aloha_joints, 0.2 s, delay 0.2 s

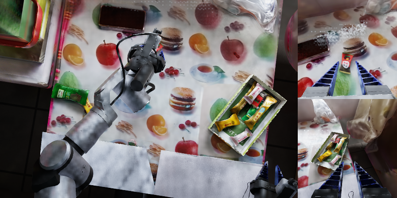R joints -21 -76 88 -144 38 86 25, 255 -299 144, 79 -17 -59, -21 -98 0, 33. L joints -52 27 -48 -53 34 34 64, 585 121 41, 64 -21 -74, -30 -95 1, 52. Camera 363 105 1084, 4 1 -100, 15 -99 0
[-0.907, 0.465, -0.845, -0.930, 0.593, 0.594, 1.113, 0.50, -0.359, -1.329, 1.537, -2.520, 0.657, 1.509, 0.434, 0.32]

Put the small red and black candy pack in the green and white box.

[-0.935, 0.380, -0.863, -0.721, 0.626, 0.474, 1.173, 0.45, -0.359, -1.329, 1.537, -2.520, 0.657, 1.509, 0.434, 0.32]
